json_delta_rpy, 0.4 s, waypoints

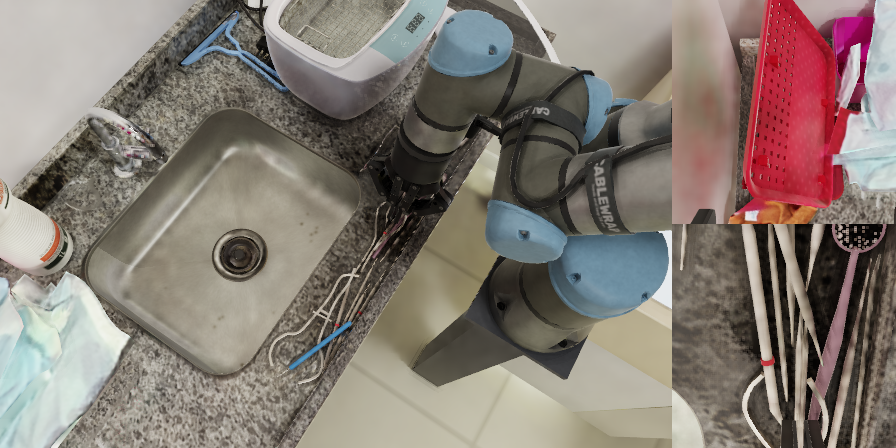R 244 -299 151, 0 26 -97, -100 0 0, 6. L 372 364 538, 50 0 -87, 0 -100 0, 88. Camera 157 4 874, 20 -30 -93, -83 -55 0

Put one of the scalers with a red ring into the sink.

{"right": {"position": {"x": 1.3, "y": -0.5, "z": -12.6}, "rotation": {"roll": 0.2, "pitch": 0.0, "yaw": -0.1}}}
